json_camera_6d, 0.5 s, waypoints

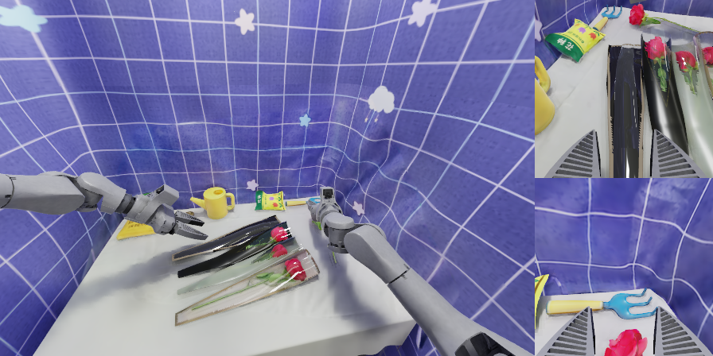R 222 104 844, 9 -12 99, 99 -6 -10, 70. L -236 186 703, 64 46 62, 43 46 -78, 62. Base. Camera 619, 0 -86 -51
{"right": {"position": [0.222, 0.104, 0.844], "rotation": [-0.073, -0.991, -0.109, 0.993, -0.062, -0.101], "gripper": 0.070}, "left": {"position": [-0.236, 0.186, 0.703], "rotation": [0.641, -0.762, -0.096, 0.429, 0.459, -0.778], "gripper": 0.062}, "base": [0.000, 0.000, 0.000]}

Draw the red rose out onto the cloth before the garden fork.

{"right": {"position": [0.223, 0.106, 0.844], "rotation": [-0.074, -0.992, -0.106, 0.993, -0.063, -0.103], "gripper": 0.072}, "left": {"position": [-0.236, 0.190, 0.702], "rotation": [0.645, -0.758, -0.092, 0.424, 0.456, -0.782], "gripper": 0.064}, "base": [0.000, 0.000, 0.000]}
